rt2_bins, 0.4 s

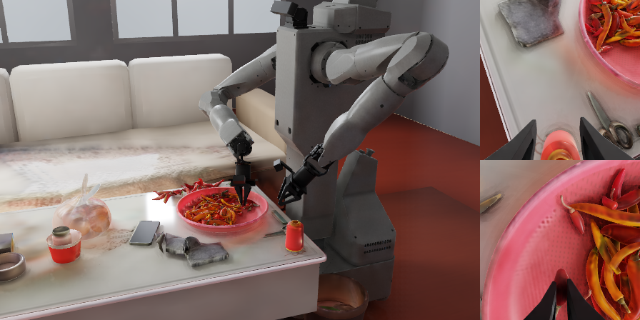R 364 148 85, 13 37 -92, 87 -49 -7, 9. L 309 368 183, 57 -28 -77, -42 -91 1, 38. Camera 969 1758 886, -32 -88 -34, -94 34 0

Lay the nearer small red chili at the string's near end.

0 112 87 132 129 126 123 236 128 128 128 128 128 128 147
